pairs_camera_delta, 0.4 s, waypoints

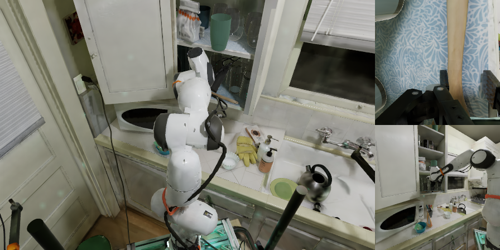R 131 -183 1362, 28 37 88, -50 84 -20, 40. Camera 1193, 0 -73 -68

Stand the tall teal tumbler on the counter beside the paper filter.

position x=-32 y=+35 z=-109 rotation rx=+7.6 ry=-0.3 rz=+10.5 grip=+26
